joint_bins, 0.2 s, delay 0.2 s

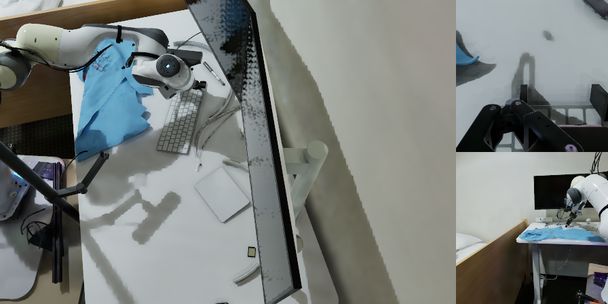R joints -42 48 -38 -77 61 120 90, 707 367 10, 9 45 -89, 99 -12 4, 70. Camera 897 -507 1156, -3 46 -89, 100 5 -1

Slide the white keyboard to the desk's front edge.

129 128 124 127 123 126 131 204
